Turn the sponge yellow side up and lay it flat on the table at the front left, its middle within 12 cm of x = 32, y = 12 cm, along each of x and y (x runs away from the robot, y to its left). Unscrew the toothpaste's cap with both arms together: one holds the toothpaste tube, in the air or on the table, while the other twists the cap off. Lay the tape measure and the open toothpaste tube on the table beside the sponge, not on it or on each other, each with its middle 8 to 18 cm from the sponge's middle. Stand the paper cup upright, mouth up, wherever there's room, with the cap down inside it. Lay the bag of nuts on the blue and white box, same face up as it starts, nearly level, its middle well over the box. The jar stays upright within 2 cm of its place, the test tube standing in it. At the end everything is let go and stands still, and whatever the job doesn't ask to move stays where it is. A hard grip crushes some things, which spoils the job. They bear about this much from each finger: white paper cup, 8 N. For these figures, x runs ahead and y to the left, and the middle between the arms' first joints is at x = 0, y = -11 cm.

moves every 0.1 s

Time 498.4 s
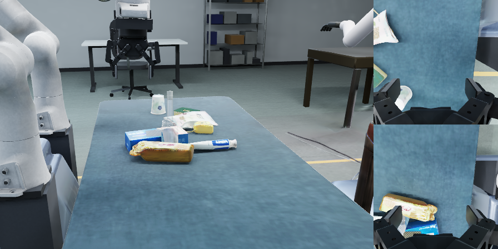C518 R459552497496600499402496481085e346464475 L438550620501600498402500479085e322465599

R503499506500495500500 L505499501500495500500
R506498513500489499500 L510498502499490499500
R513495525499480498500 L521496505499482498500
R517494532499474497500 L528495507499475498500
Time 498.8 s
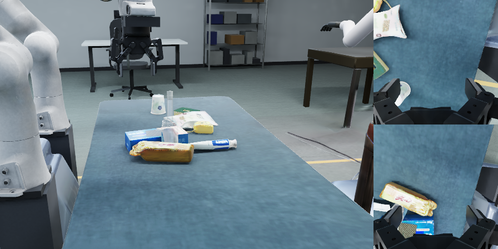C518 R462551504499600497409498460085e350463474 L444549621504600497409502459085e326463598

R519494537499472498500 L532494507499473498500
R519494535499472498500 L531494506498472498500
R519494535499471498500 L530494506498472498500
R519493535499471497500 L530495507499473498500
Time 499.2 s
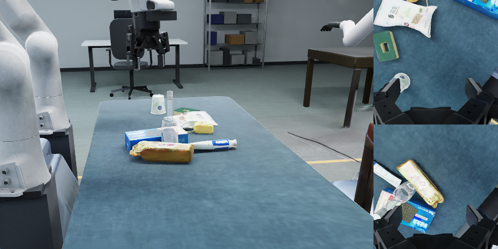C518 R469548517503600497430500429085e359460473 L455547624508600496430503429085e335460597

R518493535499472497500 L532495506499473498500
R519494535499472498500 L531495506499472498500
R519494535499471498500 L530494507498472498500
R520494535500471498500 L531494507499473498500
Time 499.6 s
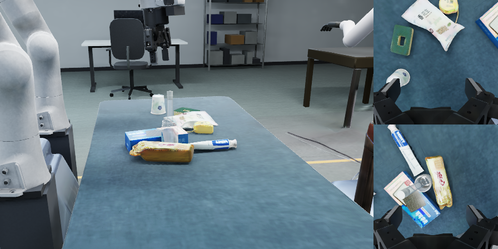C518 R477545534508600498472500404085e370458476 L469544627513599499470503405085e347458597

R519493535500472497500 L531494507499473498500
R518493534499472498500 L531495506499472498500
R514495527499479498500 L530494507499472498500
R511497518500486499500 L530494508499473498500
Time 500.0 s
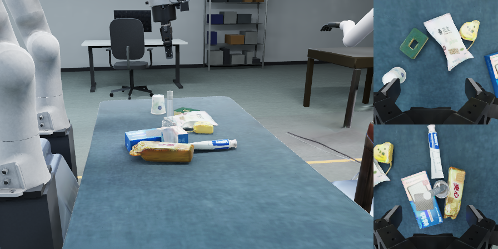C518 R483543547512599501507500400085e378457480 L481541630516599503512501401085e356457599

R506499506500493499500 L524496506499480499500
R502500502 L517498504500487499500
L506499501500494500500
hold
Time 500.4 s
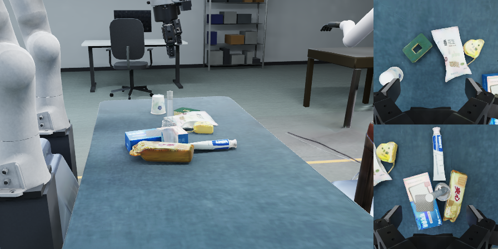C518 R484543548512599501511500401085e379457481 L487540631517598505528500404085e361457601

hold
hold
hold
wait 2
R499508507501498501460 L505508501499499500460
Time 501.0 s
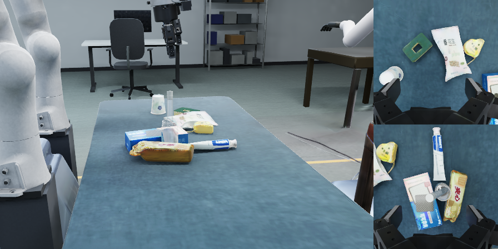C518 R484543548512599501511500401084e380457482 L486541631516599505528500404083e362457602

R498517514502496502460 L510516502498498500460
R497535528504493504460 L521534505495496500460
R496546536505491505460 L528545506493495501460
R496552542506489505460 L532552508492495501460
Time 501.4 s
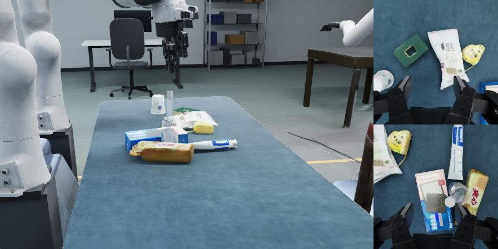C518 R482558560506600507522506403051e388457488 L494555633515599498534493406050e374459608

R496550541506489505460 L532550507492494501460
R496547540506490505460 L531547507492494500460
R496547541506490505462 L530547507493495501463
R496549542507490505471 L532549507493495501473
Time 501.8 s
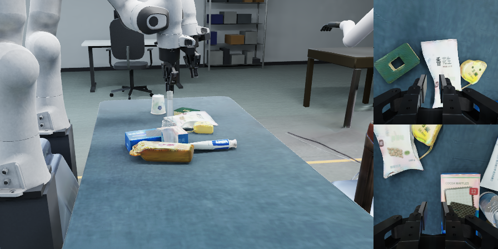C518 R480579577497599515536515408016e401462501 L507576636514598488542483411013e392466619

R496549541507489505480 L532550506492494501482
R497547540506489505489 L532548506492494500491
R497546541506490505500 L530547507493494501500
R498535532505493504500 L523534505495496500500
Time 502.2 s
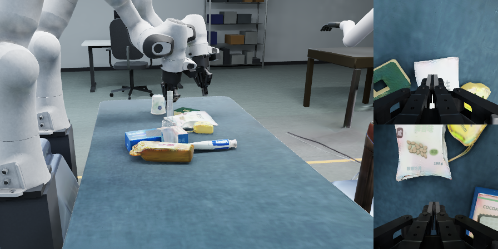C518 R478600593488597521548525416002e414471513 L518596638514597478549474417001e407479627

R500524522504495503500 L516523503497498500500
R500506509502498501500 L506507501
R500499503 L502501500
R499498500
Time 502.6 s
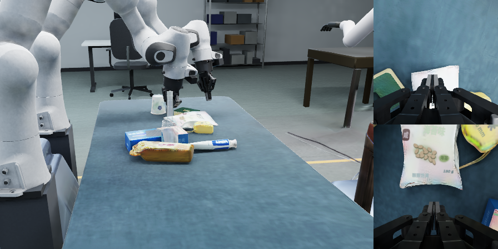C518 R478604597486596523550527418002e418475517 L521600639515596476550472418001e411483630

hold
hold
hold
hold
hold
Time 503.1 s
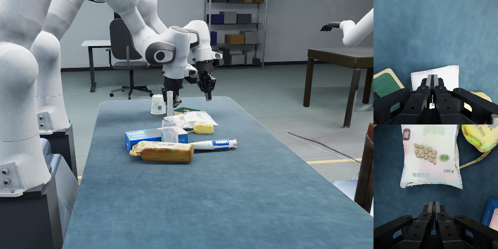C518 R478604597486596523550527418002e418475517 L521600639514596477550472418001e412483629

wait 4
R499505501 L504505501
R498510502500499500499 L508511502
R497522505 L515525502
R497530508 L519535502
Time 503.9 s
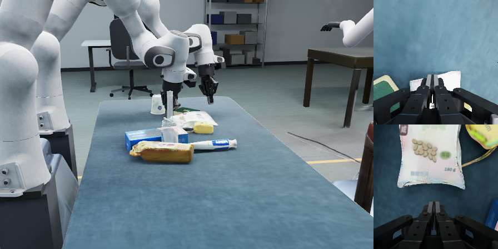C518 R477609597485596523551527418002e420477518 L524606639514596476550472418001e415487630

R497530509500499500499 L515538498
R498525509 L510535494
R500515506 L505523494
R500511504 L505515497
